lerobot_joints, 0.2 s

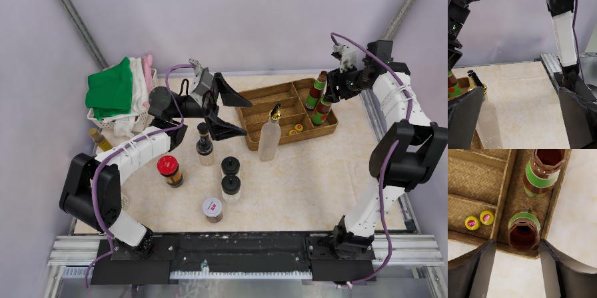R joints -10 110 101 -45 -25 -28, 479 -330 179, 58 33 -75, 45 -89 -4, 49. L joints -27 92 61 61 71 -30, 271 -11 345, -17 -97 17, -98 17 3, 88. Camera -110 22 860, 49 3 -87, 0 -100 -4
{"right_j1.pos": -9.7, "right_j2.pos": 109.8, "right_j3.pos": 100.8, "right_j4.pos": -45.1, "right_j5.pos": -24.8, "right_j6.pos": -27.5, "right_grip.pos": 56, "left_j1.pos": -26.9, "left_j2.pos": 91.5, "left_j3.pos": 60.7, "left_j4.pos": 60.8, "left_j5.pos": 71.2, "left_j6.pos": -29.7, "left_grip.pos": 99}

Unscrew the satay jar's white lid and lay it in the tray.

{"right_j1.pos": -8.7, "right_j2.pos": 105.3, "right_j3.pos": 108.5, "right_j4.pos": -58.3, "right_j5.pos": -21.5, "right_j6.pos": -24.2, "right_grip.pos": 56, "left_j1.pos": -26.8, "left_j2.pos": 91.6, "left_j3.pos": 60.7, "left_j4.pos": 61.7, "left_j5.pos": 71.0, "left_j6.pos": -29.7, "left_grip.pos": 100}
